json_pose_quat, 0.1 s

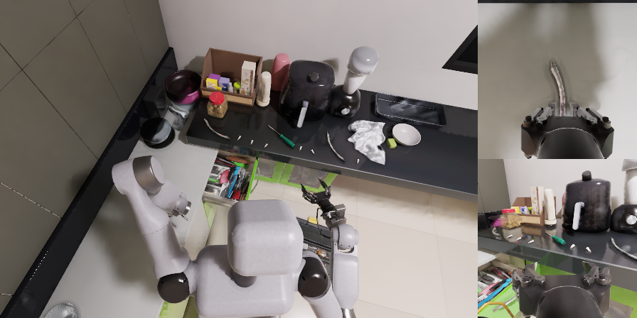R 418 -336 184, 94 23 -25, 23 -97 -1, 88. L 333 385 11, 14 45 -88, 96 -29 0, 27. Camera -115 33 1268, 52 -4 -85, -4 -100 2
{"right": {"position": [0.418, -0.336, 0.184], "rotation": [0.077, -0.787, -0.089, -0.606], "gripper": 0.088}, "left": {"position": [0.333, 0.385, 0.011], "rotation": [0.142, -0.780, -0.577, -0.195], "gripper": 0.027}}

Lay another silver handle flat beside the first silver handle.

{"right": {"position": [0.433, -0.355, 0.182], "rotation": [0.078, -0.779, -0.092, -0.616]}, "left": {"position": [0.332, 0.384, 0.036], "rotation": [0.138, -0.774, -0.588, -0.192], "gripper": 0.028}}
